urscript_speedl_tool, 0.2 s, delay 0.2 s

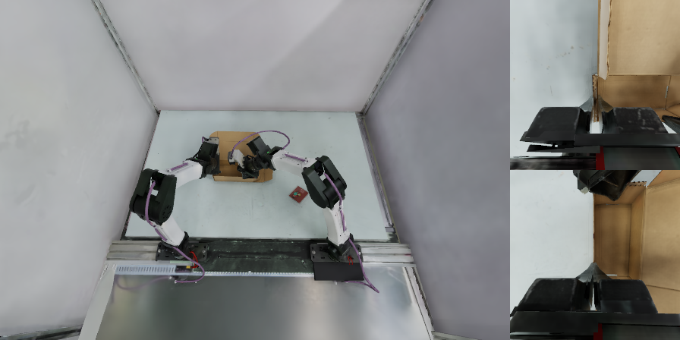R -60 930 504, -70 72 2, 4 1 100, 1. L -200 940 553, 2 78 62, 100 0 -4, 8. Camera 985, -1 87 50, 100 1 0

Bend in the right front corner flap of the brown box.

speedl(in_tool([-0.022, -0.010, 0.007, 0.01, -0.08, 0.03]), a=5) # right
rq_move(178) # right
speedl(in_tool([0.000, 0.000, 0.000, 0.00, 0.00, 0.00]), a=5) # left
rq_move(253) # left
